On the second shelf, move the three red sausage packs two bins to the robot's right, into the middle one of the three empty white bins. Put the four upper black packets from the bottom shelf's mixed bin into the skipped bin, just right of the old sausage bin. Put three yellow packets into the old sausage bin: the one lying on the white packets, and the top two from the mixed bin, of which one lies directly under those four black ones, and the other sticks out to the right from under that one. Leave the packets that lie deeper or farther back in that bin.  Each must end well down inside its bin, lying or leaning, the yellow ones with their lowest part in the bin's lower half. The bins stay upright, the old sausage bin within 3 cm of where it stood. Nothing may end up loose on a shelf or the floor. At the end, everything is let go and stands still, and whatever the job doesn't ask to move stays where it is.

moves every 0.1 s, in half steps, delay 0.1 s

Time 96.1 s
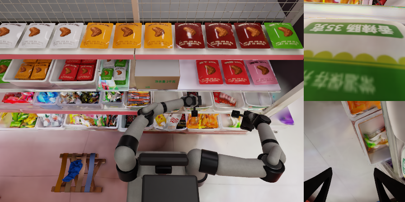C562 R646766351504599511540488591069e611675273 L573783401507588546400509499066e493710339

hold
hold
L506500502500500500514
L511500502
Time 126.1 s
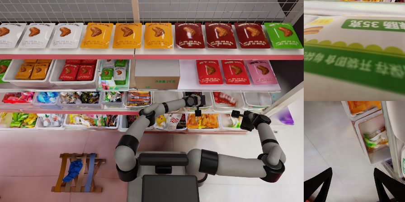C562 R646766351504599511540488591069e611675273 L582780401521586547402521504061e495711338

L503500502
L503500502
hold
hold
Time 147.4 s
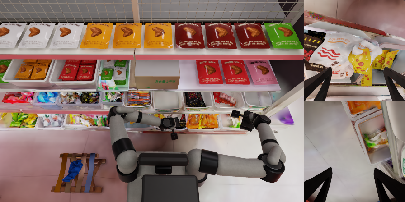C562 R646766351504599511540488591069e611675273 L526798360485595526405493471089e456704337

L475568550533488497500
L489540528520494499500
L499516504
hold
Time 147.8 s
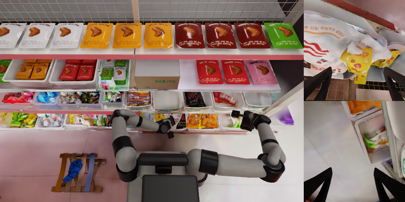C562 R646766351504599511540488591069e611675273 L521809368483590540407499462089e458712337

hold
hold
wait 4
L486514515504504512500
L475528531509508523500
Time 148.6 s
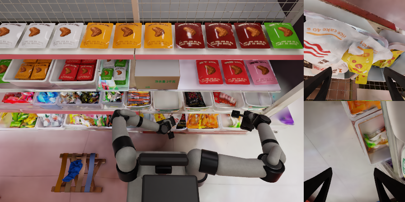C562 R646766351504599511540488591069e611675273 L522809368483589541407499464089e459712337

L470534543511508526496
L474532540511506526500
L484532532506504516490
L489536524501502510493
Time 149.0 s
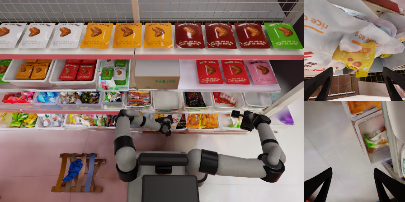C562 R646766351504599511540488591069e611675273 L516815377472582550406488467084e464715338

L494536517498500503500
L497534512497498498500
L501520503
L502506501
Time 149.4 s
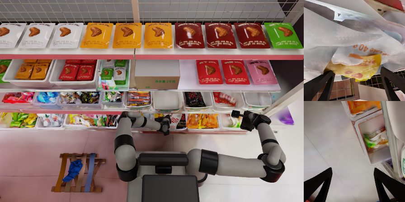C562 R646766351504599511540488591069e611675273 L514821380469581550407485466078e466719337

hold
hold
L502502501498500499460
L502502501498500499460
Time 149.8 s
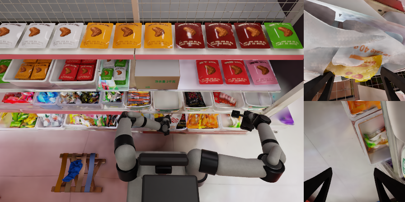C562 R646766351504599511540488591069e611675273 L514821380469581549407485466072e466719337

L503504499498500499460
L499504497497500501460
L499504497497500501460
L499502497500500500460
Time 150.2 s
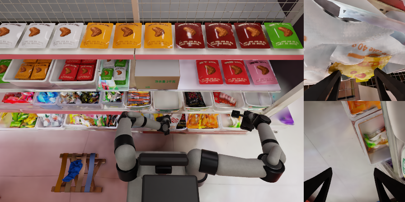C562 R646766351504599511540488591069e611675273 L515821381470582549407486466056e466719337

L498502499500500500460
L499492497
L502482494
L502470487
L506464480
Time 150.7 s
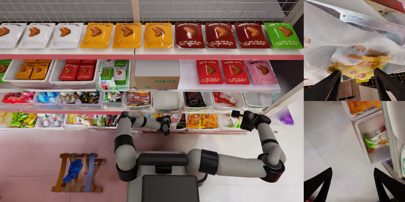C562 R646766351504599511540488591069e611675273 L515820379471582549407486467056e466719337

L500474493
L494490498
L489496502
L491494503
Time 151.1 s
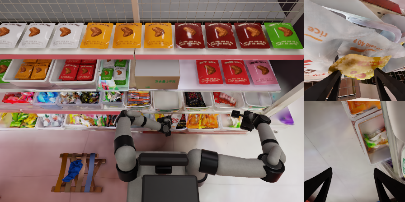C562 R646766351504599511540488591069e611675273 L517817377472583549406487468056e465716338

L493494503
L496494502
L497496501
hold
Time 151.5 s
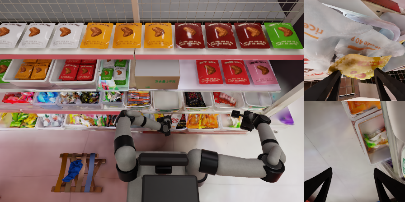C562 R646766351504599511540488591069e611675273 L516817378471582549407486467055e465716338

hold
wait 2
L511492483492504495490
L522486469487508491490
L527482470488510490490
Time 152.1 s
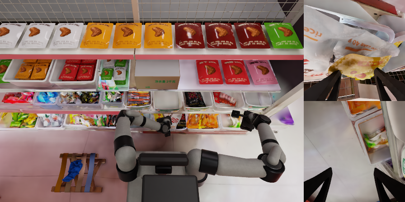C562 R646766351504599511540488591069e611675273 L516816375471584546406486468055e464715338

L522486488494506491490
L514490490494504494490
L515490488493504493490
L519488486493506493490
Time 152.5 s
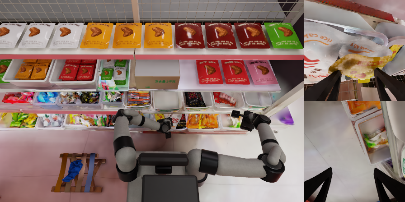C562 R646766351504599511540488591069e611675273 L519814371476588542405488472055e462713338

L517488492495506492490
L514490493496504495490
L513490494496504495490
L514490493496504495490
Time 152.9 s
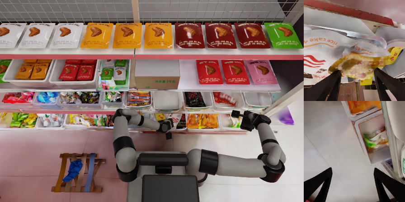C562 R646766351504599511540488591069e611675273 L520812368480590539404489474055e461711337

L513490494498504496490
L513492494498504496490
L511494498
L509496501
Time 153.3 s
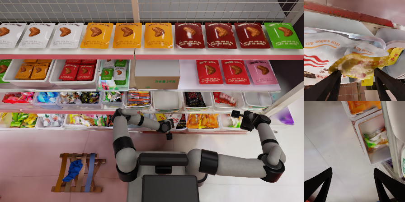C562 R646766351504599511540488591069e611675273 L521811367481590538404490476055e460710337

L509496504
L511496502
L506498502
L504500501
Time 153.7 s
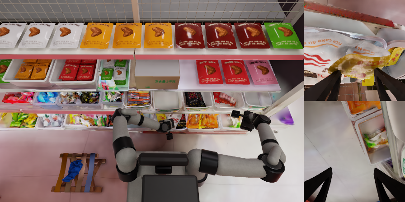C562 R646766351504599511540488591069e611675273 L522811367482591538403491476055e460710337

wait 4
L505476470489504498490
L509450439479508496490
L508430429476512496490
L499428440481510500490
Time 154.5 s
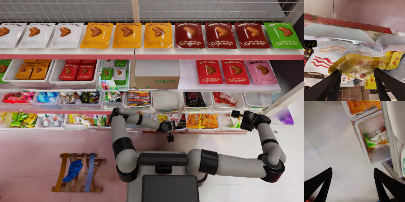C562 R646766351504599511540488591069e611675273 L525805358487595529402492482055e457706337

L490420446484510502490
L489412450486510503490
L492396464495512504490
L494388472501514503490
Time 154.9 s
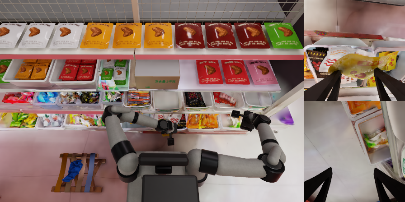C562 R646766351504599511540488591069e611675273 L525791348490598520401492490055e452696334

L510378488510516499490
L520374506518516498490
L530382534525516495490
L533394552529514492490
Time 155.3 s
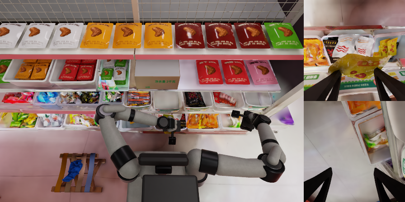C562 R646766351504599511540488591069e611675273 L530764345495596528400494502055e447681329

L516436582526502493490
L503470605520494494490
L485502614515486495490
L482516605512486496490
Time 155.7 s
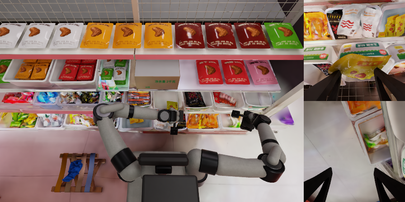C562 R646766351504599511540488591069e611675273 L533752362500590543400498503055e447676327

L482528593510492499490
L483532592511496502490
L493532584509502504490
L503536576509506504490
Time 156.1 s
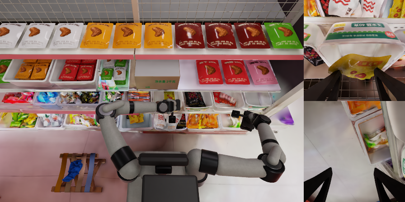C562 R646766351504599511540488591069e611675273 L530755382498586551400499498055e449680330

L507546562506506502490
L504554553
L498566539496500502490
L495572533492498502490
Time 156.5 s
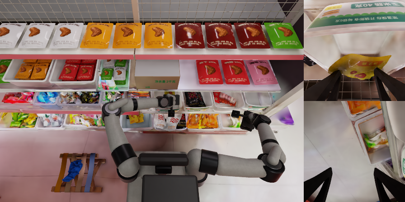C562 R646766351504599511540488591069e611675273 L531763395499584554400499500055e454686334

L497574519490500501490
L498570513489500498490
L501566506489500498490
L501566503488500500490
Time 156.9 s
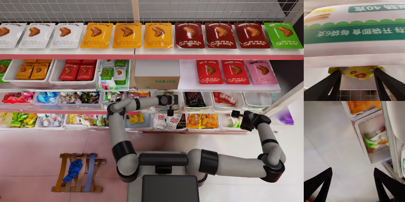C562 R646766351504599511540488591069e611675273 L530775400500587549400500500055e457694337

L500542500493500500490
L499518497
hold
hold
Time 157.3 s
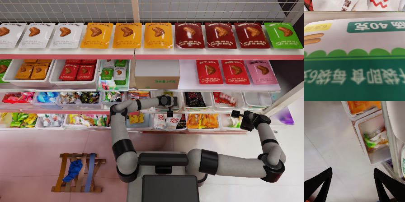C562 R646766351504599511540488591069e611675273 L530783399500590544400500500055e459699338

hold
L499502502502500501516
L499500502502500501516
L500500500500500500514
hold
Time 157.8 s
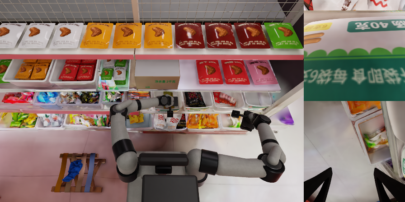C562 R646766351504599511540488591069e611675273 L530782400500589545400500500067e459699338

hold
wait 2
L494474498504500501500
L488448500511498502500
L488432492512498500500
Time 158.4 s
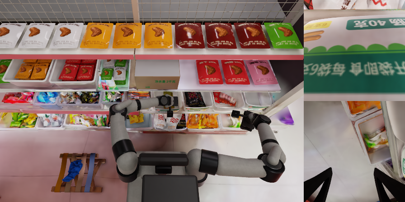C562 R646766351504599511540488591069e611675273 L530780399501588547400500500069e458697337

L489434483508498498500
L491442466503498495500
L491444456502496494500
L481454445494494494489
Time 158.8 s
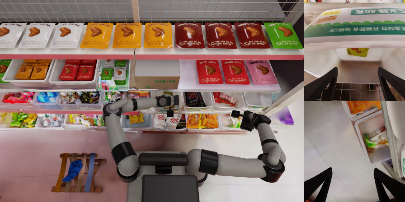C562 R646766351504599511540488591069e611675273 L530768396503586551400503501069e453690335

L470464443492492495489
L470474459493490496493
L458484461492486495488
L447494453487482494488
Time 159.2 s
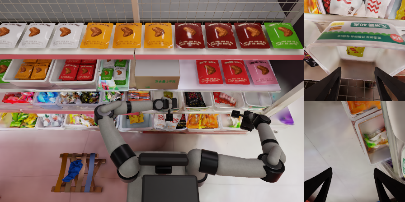C562 R646766351504599511540488591069e611675273 L527760384506588547400509496055e445683329

L442496453486482496493
L442504457484478495487
L440510456484474492487
L447516463485478493492
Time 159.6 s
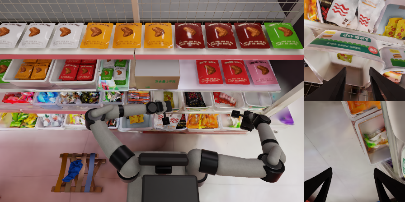C562 R646766351504599511540488591069e611675273 L517760375506592539402513483035e436681322

L452522464484478492490
L450530460480474490490
L462528466485480493493
L462530471485478493494
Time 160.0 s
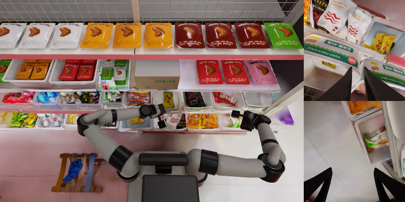C562 R646766351504599511540488591069e611675273 L509763368505595531407515468020e430681316

L461534465483474489494
L465532473485480493500
L463536476487478494495
L463538476486472489495
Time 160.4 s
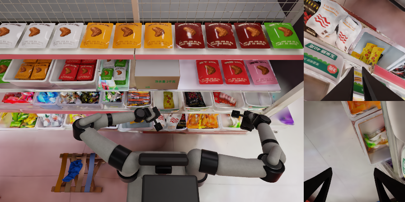C562 R646766351504599511540488591069e611675273 L501769363506597522413516453014e426682312

L466532478488480492500
L464536479489478495500
L460540481488472492500
L463534483490478493500
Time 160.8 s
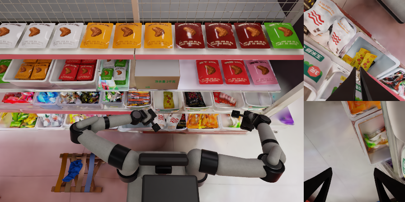C562 R646766351504599511540488591069e611675273 L496775360509598517422517440007e422684309

L460538484492476495493e492502487
L455542492493470496493e492504487
L456536495494476498500
L455534499498476499500
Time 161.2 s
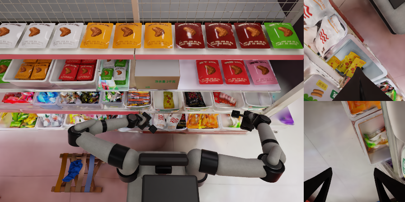C562 R646766351504599511540488591069e611675273 L487783356511599512436517425000e420686306

L450542496498470496500
L449544491496472499500
L447546494497474501500
L448546500501472498500
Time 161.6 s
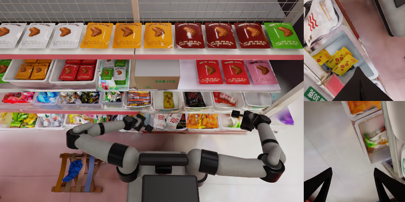C562 R646766351504599511540488591069e611675273 L479790356510598514449517416000e418689303

L446546498500472500500
L447548501503474499500
L448552507507472500500
L448550507506474502500
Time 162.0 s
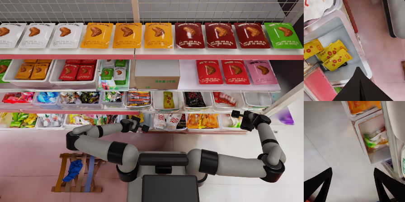C562 R646766351504599511540488591069e611675273 L470799356509598519465521409000e416693303

L454548516510476499500
L458550528517474499500
L461546520513478502500
L476546518513482499500
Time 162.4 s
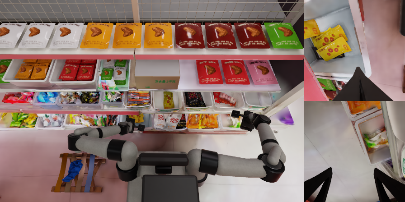C562 R646766351504599511540488591069e611675273 L461808360505596529481529406000e415700303

L485538531516484498500
L483538530516484501500
L491528511508490498500
L495524511508492498500
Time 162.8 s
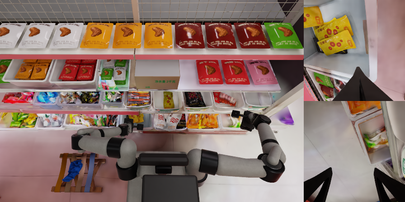C562 R646766351504599511540488591069e611675273 L458815365502592539490539408000e415707305

L495520518510492499500
L498518518508492498500
L500516512506494499500
L495514511507494500500
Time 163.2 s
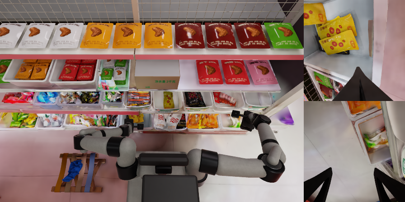C562 R646766351504599511540488591069e611675273 L457818368502589545495545411000e416712306

L495512511506494499500
L496512507503494499500
L496510509504496501500
L495510511506496499500
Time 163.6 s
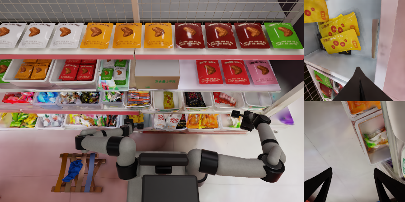C562 R646766351504599511540488591069e611675273 L457820370501588548497548412000e416714306

L496508507
L495504504
hold
hold
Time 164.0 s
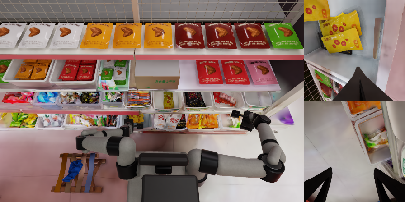C562 R646766351504599511540488591069e611675273 L457821371500587550498550413000e417717307

hold
L504524517503498499500
L508548532504500498500
L514554540504502498514
L517548544504502498508
L512536555503504502517
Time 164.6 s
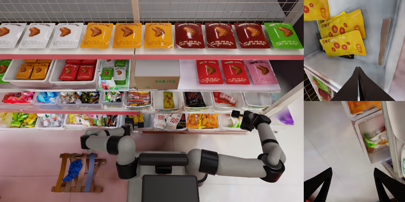C562 R646766351504599511540488591069e611675273 L457828377500585552499552415005e420724310

L507532555503506507509
L505528551504512517522
L502524549505516525516
L503518540506520530526
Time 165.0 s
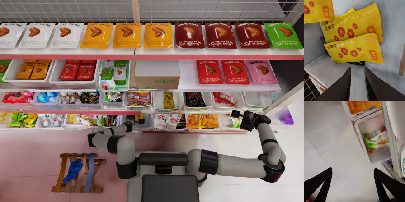C562 R646766351504599511540488591069e611675273 L457834389496583556490555417027e426730315

L501514532505520532518
L502508530505522532525
L502502530505524532516
L504504527503524533522
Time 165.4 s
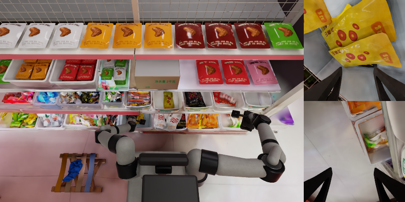C562 R646766351504599511540488591069e611675273 L456837394488579560469555422054e433733319

L504506524501524532515
L504508519498524532516
L505510515494524532509
L505506508495514518505
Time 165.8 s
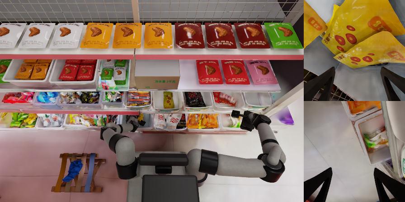C562 R646766351504599511540488591069e611675273 L457839399481575563443544431080e440734324

L503504507495512516500
L498508503494514520500
L495510504493516522500
L498508506491514521500
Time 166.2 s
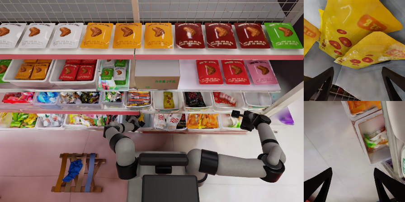C562 R646766351504599511540488591069e611675273 L456841400477574563431533435083e444734326

L496506507492514523500
L495504508493514522500
L498504503496510514500
L499500502498504506500
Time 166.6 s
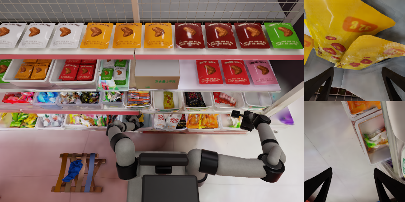C562 R646766351504599511540488591069e611675273 L456842401472574562422521440083e447734328

hold
hold
L496500499
L496500499
hold
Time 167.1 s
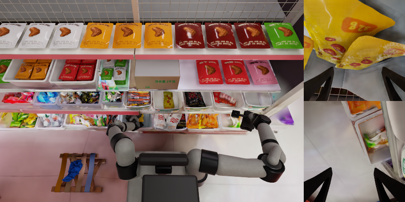C562 R646766351504599511540488591069e611675273 L456842401472573562422520441083e448734328

hold
hold
L495504504498510503507
L490508508497520505507
L490510508498524506505
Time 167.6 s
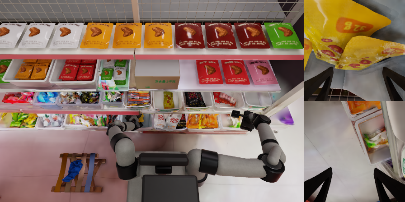C562 R646766351504599511540488591069e611675273 L455843402473574562419517444087e448734328

L497510508499522504500
L503510502499514502500
L509510501500508500500
L507514500498506499500
